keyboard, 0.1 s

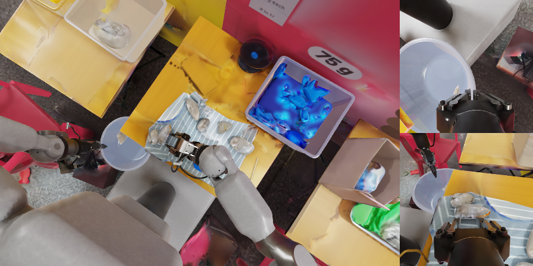R -131 950 35, -59 77 25, 39 0 92, 36. L -427 1054 8, 26 96 3, -96 26 -13, 4. Camera 972, 0 100 6, 100 0 0

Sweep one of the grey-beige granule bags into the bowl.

R> a10 w4 q4 L> x4
